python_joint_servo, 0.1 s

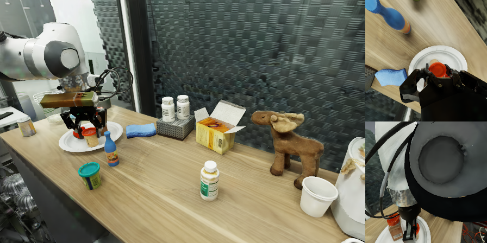R joints 12 27 18 -118 -14 143 -8, 512 297 40, 0 0 -100, -75 67 0, 50. Camera 317 -328 373, 65 62 -45, 68 -73 -2
arm.servo_j([0.206, 0.470, 0.318, -2.062, -0.253, 2.489, -0.146])
arm.gripper.move(0.050)

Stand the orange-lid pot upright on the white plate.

arm.servo_j([0.204, 0.470, 0.319, -2.057, -0.249, 2.484, -0.150])
arm.gripper.move(0.010)
